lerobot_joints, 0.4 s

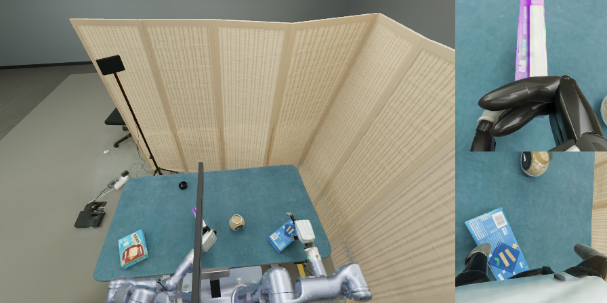R joints -2 -63 3 -94 -95 95 -2, 300 -400 236, 50 36 -79, 83 7 55, 104, tips 1 72 132, -8 165 132, -17 81 89, -32 82 77, -48 77 69. L joints -19 -104 -15 -110 80 48 130, 339 61 141, 60 18 -78, 41 -90 11, 35, tips 10 93 118, 30 128 141, 39 79 103, 47 80 80, 66 76 77. Camera -76 -56 1246, 69 -4 -73, -7 -100 -2
{"right_j1.pos": -1.6, "right_j2.pos": -63.3, "right_j3.pos": 2.7, "right_j4.pos": -94.0, "right_j5.pos": -94.9, "right_j6.pos": 94.6, "right_j7.pos": -1.9, "right_grip.pos": 100, "right_thumb_x.pos": 1.3, "right_thumb_y.pos": 72.0, "right_thumb_z.pos": 132.4, "right_index_x.pos": -8.0, "right_index_y.pos": 165.4, "right_index_z.pos": 132.2, "right_middle_x.pos": -17.2, "right_middle_y.pos": 80.7, "right_middle_z.pos": 89.0, "right_ring_x.pos": -32.4, "right_ring_y.pos": 81.8, "right_ring_z.pos": 77.1, "right_little_x.pos": -48.4, "right_little_y.pos": 76.5, "right_little_z.pos": 69.1, "left_j1.pos": -18.9, "left_j2.pos": -103.6, "left_j3.pos": -15.4, "left_j4.pos": -110.1, "left_j5.pos": 80.2, "left_j6.pos": 47.7, "left_j7.pos": 130.0, "left_grip.pos": 34, "left_thumb_x.pos": 10.0, "left_thumb_y.pos": 93.0, "left_thumb_z.pos": 117.6, "left_index_x.pos": 30.3, "left_index_y.pos": 128.1, "left_index_z.pos": 141.1, "left_middle_x.pos": 39.1, "left_middle_y.pos": 79.5, "left_middle_z.pos": 102.9, "left_ring_x.pos": 47.3, "left_ring_y.pos": 79.6, "left_ring_z.pos": 79.7, "left_little_x.pos": 66.4, "left_little_y.pos": 75.7, "left_little_z.pos": 77.0}

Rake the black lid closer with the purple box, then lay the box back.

{"right_j1.pos": -1.6, "right_j2.pos": -63.3, "right_j3.pos": 2.7, "right_j4.pos": -94.0, "right_j5.pos": -94.9, "right_j6.pos": 94.6, "right_j7.pos": -1.9, "right_grip.pos": 100, "right_thumb_x.pos": 1.3, "right_thumb_y.pos": 72.0, "right_thumb_z.pos": 132.4, "right_index_x.pos": -8.0, "right_index_y.pos": 165.4, "right_index_z.pos": 132.2, "right_middle_x.pos": -17.2, "right_middle_y.pos": 80.7, "right_middle_z.pos": 89.0, "right_ring_x.pos": -32.4, "right_ring_y.pos": 81.8, "right_ring_z.pos": 77.1, "right_little_x.pos": -48.4, "right_little_y.pos": 76.5, "right_little_z.pos": 69.1, "left_j1.pos": -23.0, "left_j2.pos": -101.1, "left_j3.pos": -25.4, "left_j4.pos": -105.1, "left_j5.pos": 77.2, "left_j6.pos": 45.0, "left_j7.pos": 115.2, "left_grip.pos": 0, "left_thumb_x.pos": 10.2, "left_thumb_y.pos": 92.4, "left_thumb_z.pos": 118.3, "left_index_x.pos": 30.3, "left_index_y.pos": 128.1, "left_index_z.pos": 141.1, "left_middle_x.pos": 39.1, "left_middle_y.pos": 79.5, "left_middle_z.pos": 102.9, "left_ring_x.pos": 47.3, "left_ring_y.pos": 79.6, "left_ring_z.pos": 79.7, "left_little_x.pos": 66.4, "left_little_y.pos": 75.7, "left_little_z.pos": 77.0}
